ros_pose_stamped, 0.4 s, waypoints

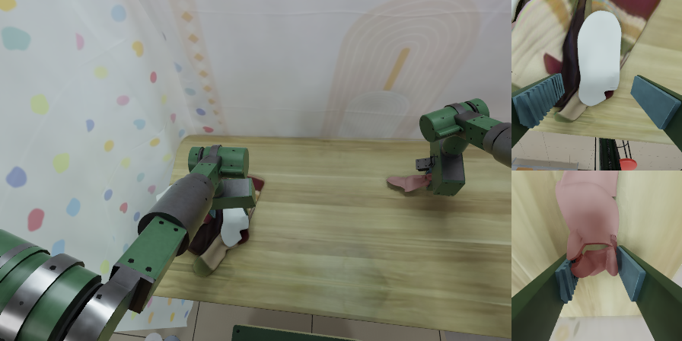R 587 -317 45, -1 -12 -99, 100 -7 -1, 38. L 453 197 79, 1 0 -100, 15 -99 0, 81. Camera 221 16 817, 42 15 -89, 11 -99 -12
right_pose: {position: {x: 0.5867, y: -0.3170, z: 0.0448}, orientation: {x: 0.730, y: 0.680, z: -0.045, w: 0.038}}
right_gripper: {position: 0.0381}
left_pose: {position: {x: 0.4526, y: 0.1972, z: 0.0787}, orientation: {x: 0.997, y: 0.073, z: 0.005, w: 0.002}}
left_gripper: {position: 0.0814}

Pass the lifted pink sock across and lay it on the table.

right_pose: {position: {x: 0.5844, y: -0.3387, z: 0.0387}, orientation: {x: 0.730, y: 0.681, z: -0.045, w: 0.038}}
right_gripper: {position: 0.0347}
left_pose: {position: {x: 0.4516, y: 0.1948, z: 0.0583}, orientation: {x: 0.996, y: 0.084, z: 0.005, w: 0.001}}
left_gripper: {position: 0.0807}
